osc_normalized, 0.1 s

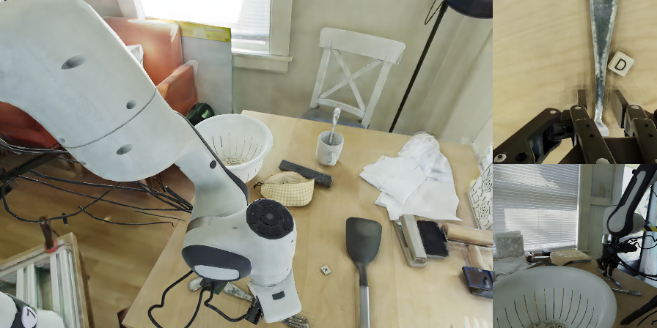R 464 -163 16, 0 -1 -100, 84 55 -1, 30. Camera 328 -348 688, 35 63 -70, 87 -50 -2

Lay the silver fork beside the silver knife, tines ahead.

[0.000, 0.000, 0.000, 0.000, 0.000, 0.000, 1.00]
